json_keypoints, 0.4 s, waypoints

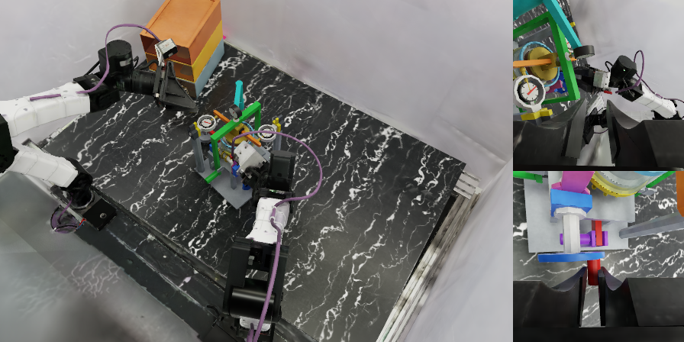R 318 -92 112, 39 68 -62, 91 -19 37, 15. L 294 111 298, 54 -84 -11, -27 -29 92, 26. Camera -167 -423 1105, 42 31 -85, 60 -80 1
{"right": {"points": [270.6, -173.1, 187.0, 301.6, -88.6, 105.7, 333.5, -95.2, 118.6]}, "left": {"points": [229.2, 211.5, 311.3, 287.6, 104.5, 319.2, 299.8, 117.8, 277.1]}}

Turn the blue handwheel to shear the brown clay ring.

{"right": {"points": [270.6, -173.1, 187.3, 291.3, -86.5, 101.8, 343.9, -97.4, 123.0]}, "left": {"points": [229.2, 211.5, 311.1, 287.5, 104.5, 319.0, 299.6, 117.8, 276.8]}}
